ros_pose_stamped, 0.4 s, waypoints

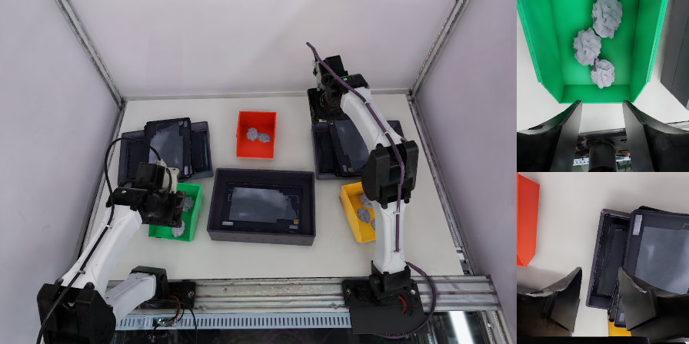R 505 -180 149, 50 11 -86, 18 -98 -2, 47. L 189 280 95, 35 -5 -94, -14 -99 1, 51. Camera -174 -1 953, 52 3 -85, -1 -100 -3
right_pose: {position: {x: 0.5048, y: -0.1800, z: 0.1490}, orientation: {x: -0.960, y: -0.084, z: -0.263, w: 0.033}}
right_gripper: {position: 0.0467}
left_pose: {position: {x: 0.1887, y: 0.2799, z: 0.0946}, orientation: {x: 0.981, y: -0.068, z: 0.180, w: 0.015}}
left_gripper: {position: 0.0513}

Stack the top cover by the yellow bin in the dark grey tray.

right_pose: {position: {x: 0.4595, y: -0.2335, z: 0.0961}, orientation: {x: -0.995, y: -0.044, z: -0.094, w: 0.001}}
right_gripper: {position: 0.0461}
left_pose: {position: {x: 0.1884, y: 0.2800, z: 0.0943}, orientation: {x: 0.981, y: -0.068, z: 0.180, w: 0.014}}
left_gripper: {position: 0.0520}
